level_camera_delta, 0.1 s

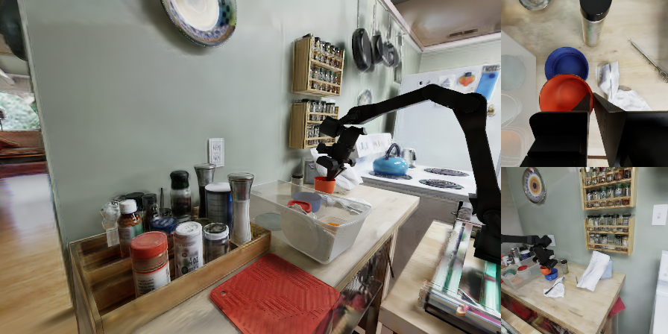R 298 199 760, -24 95 20, 75 5 66, 2. Camera 317, 0 20 98, 100 -1 0

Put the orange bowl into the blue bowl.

R459505518500501500498
